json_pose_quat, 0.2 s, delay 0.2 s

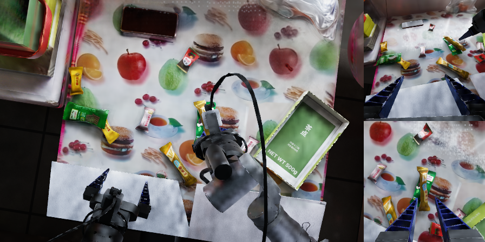R 390 26 76, 41 19 -89, 42 -91 0, 43. L 234 233 120, 79 -10 -60, -15 -99 -3, 103. Camera 363 105 1084, 4 1 -100, 15 -99 0
{"right": {"position": [0.390, 0.026, 0.076], "rotation": [0.050, -0.951, -0.208, -0.224], "gripper": 0.043}, "left": {"position": [0.234, 0.233, 0.120], "rotation": [0.021, 0.892, -0.076, 0.446], "gripper": 0.103}}

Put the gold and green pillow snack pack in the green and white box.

{"right": {"position": [0.394, 0.034, 0.076], "rotation": [0.051, -0.951, -0.211, -0.221], "gripper": 0.042}}
